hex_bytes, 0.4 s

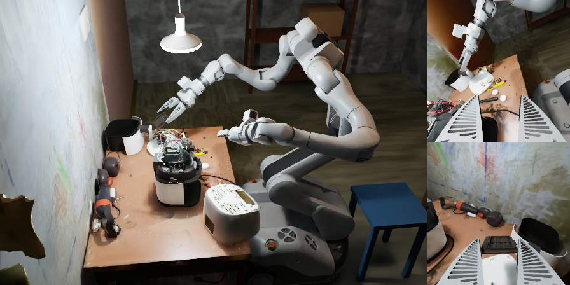R -238 1057 1773, -74 52 -43, -54 -8 84, 75. L 65 1005 1506, -35 58 73, 90 42 9, 83. Camera 1269, 0 56 83, 100 0 0

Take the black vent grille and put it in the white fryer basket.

7FCC22B22491653B137ED7FF8017FF8007FF8004AA
